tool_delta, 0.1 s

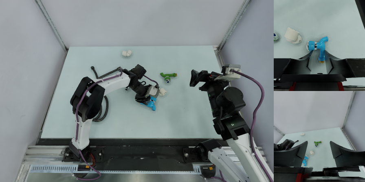R 275 533 407, -1 -5 100, 98 18 2, 87. L 48 813 421, 66 71 -25, -39 4 -92, 40. Camera 853, -2 86 51, 100 2 0

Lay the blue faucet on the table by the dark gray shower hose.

R500500500 L494511490496498496501
